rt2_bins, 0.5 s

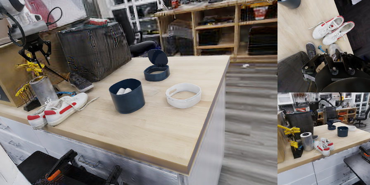R 447 403 234, 6 1 -100, -87 50 -4, 33. Camera -24 -415 431, 72 52 -47, 48 -85 -21

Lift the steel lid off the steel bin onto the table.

0 114 169 131 127 127 161 158
